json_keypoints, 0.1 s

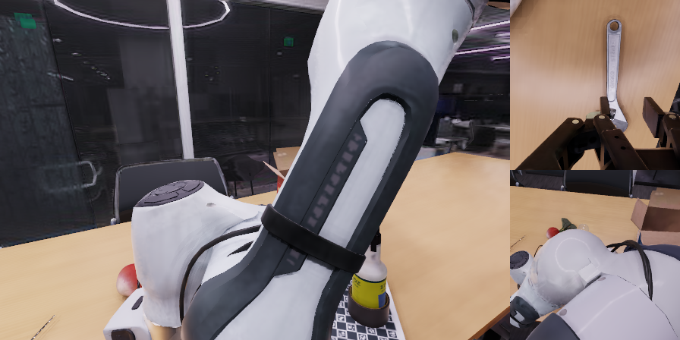R 295 421 63, -4 -1 -100, -97 -23 4, 39. Camera 56 434 501, 88 -38 -29, -40 -92 -2
{"arm": {"points": [299.5, 422.0, 182.9, 323.4, 427.3, 61.8, 266.2, 413.8, 64.2]}}

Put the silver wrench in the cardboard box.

{"arm": {"points": [298.9, 426.7, 172.8, 325.3, 433.3, 52.4, 268.7, 420.0, 53.3]}}
